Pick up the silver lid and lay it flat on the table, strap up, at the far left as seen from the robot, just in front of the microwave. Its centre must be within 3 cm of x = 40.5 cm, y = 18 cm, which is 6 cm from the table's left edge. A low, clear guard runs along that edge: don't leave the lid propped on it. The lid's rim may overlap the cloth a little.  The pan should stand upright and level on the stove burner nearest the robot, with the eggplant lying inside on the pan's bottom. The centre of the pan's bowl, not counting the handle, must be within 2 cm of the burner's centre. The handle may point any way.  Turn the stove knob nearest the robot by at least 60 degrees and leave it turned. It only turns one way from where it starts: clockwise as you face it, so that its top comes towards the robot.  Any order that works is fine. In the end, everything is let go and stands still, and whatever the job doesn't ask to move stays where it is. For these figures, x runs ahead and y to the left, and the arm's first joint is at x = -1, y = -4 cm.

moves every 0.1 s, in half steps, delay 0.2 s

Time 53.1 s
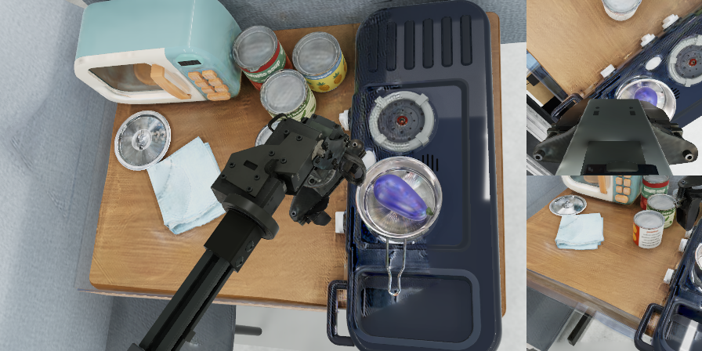C565 R472649291499600499431498428044

hold
hold
hold
hold
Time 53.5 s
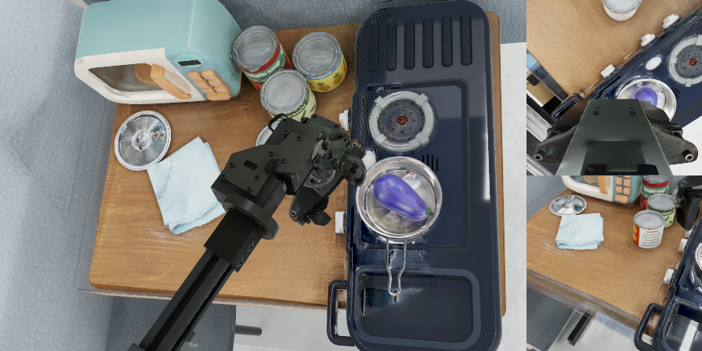C565 R472649291499600499431498428044

hold
hold
hold
hold
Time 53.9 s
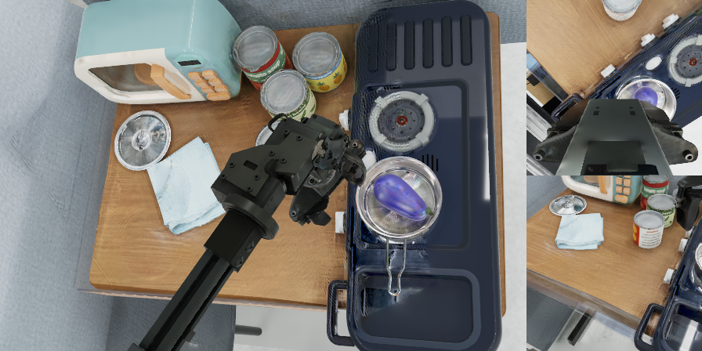C565 R472649291499600499431498428044

hold
hold
hold
hold
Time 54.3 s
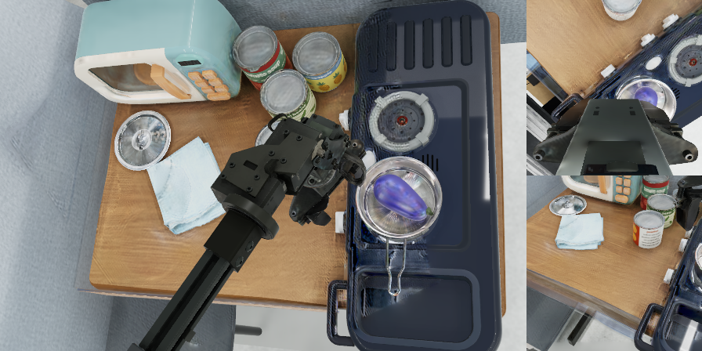C565 R472649291499600499431498428044

done
